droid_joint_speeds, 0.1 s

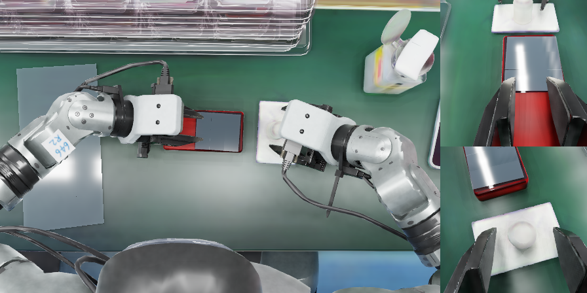R joints -11 -51 19 -27 17 36 47, 214 -100 31, 23 67 -71, 94 -33 0, 48. L joints -43 58 -57 -6 -32 3 -46, 216 24 31, -5 -83 -55, -100 5 2, 24. Camera 147 -7 855, 5 -1 -100, 0 -100 1

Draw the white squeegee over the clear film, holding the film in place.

[0.20, -0.30, -0.48, -0.38, 0.32, 0.21, 0.14, 0.39, 0.00, 0.08, 0.05, -0.12, -0.07, 0.05, 0.01, 0.73]
